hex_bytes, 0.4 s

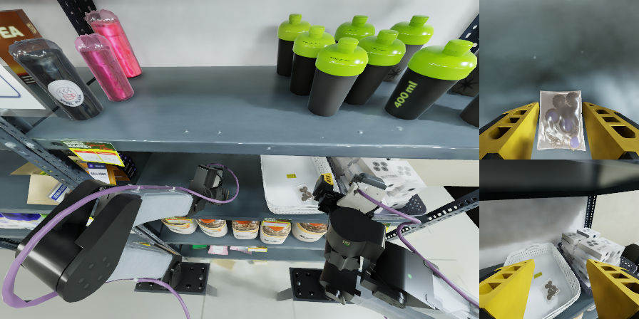R 254 368 233, 41 4 91, 91 6 -41, 69. L -110 612 353, 15 80 59, 97 0 -24, 57. Camera 625, -2 76 65, 100 2 0

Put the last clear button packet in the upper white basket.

8008008008008008003E7AFC929611776A0380A729
